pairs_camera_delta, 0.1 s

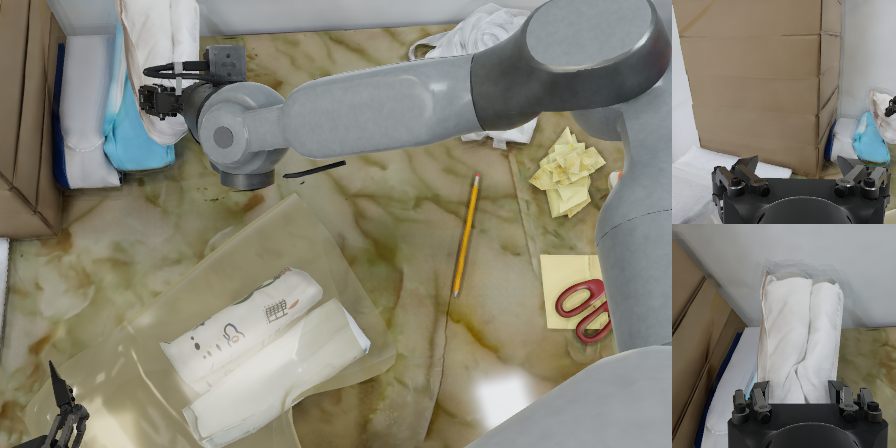R -226 -182 1079, -46 -28 84, 89 -14 44, 63. L -344 167 846, -38 -74 55, 92 -36 16, 89. Camera 1056, 0 -35 -94

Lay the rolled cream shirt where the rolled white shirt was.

R: position x=+29 y=+5 z=+22 rotation rx=+0.0 ry=+0.1 rz=+0.1 grip=-40
